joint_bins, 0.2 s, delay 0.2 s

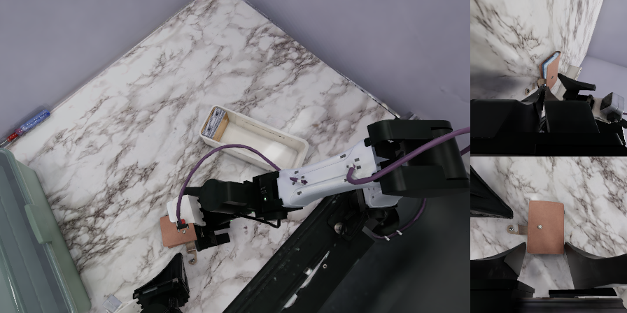R joints 48 98 43 16 -10 -9, 260 15 31, 38 68 -62, 87 -49 0, 83. L joints -39 65 11 20 -9 -96, 232 111 46, 72 -38 -58, 51 -27 82, 0. Camera 149 3 752, 21 -22 -95, -72 -69 0

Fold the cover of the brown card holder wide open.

128 128 128 128 128 128 213 128 128 128 128 128 128 0
